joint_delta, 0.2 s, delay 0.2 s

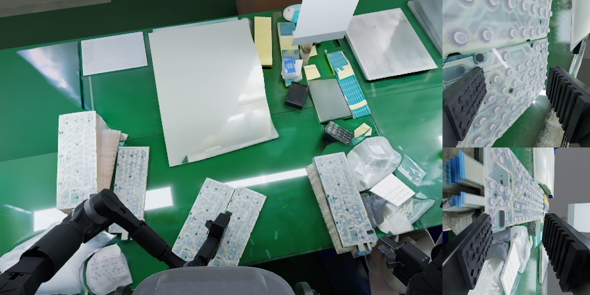R joints -33 48 -87 -101 -72 95 71, 257 -560 147, 77 47 -42, 44 7 89, 39. L joints -131 -98 -127 -75 15 74 141, 382 -45 38, 71 -36 -61, 55 -28 79, 49. Camera -20 -5 1454, 44 -2 -90, -3 -100 1

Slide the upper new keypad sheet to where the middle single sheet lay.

R500500500500500500500501 L505499471529502473519501
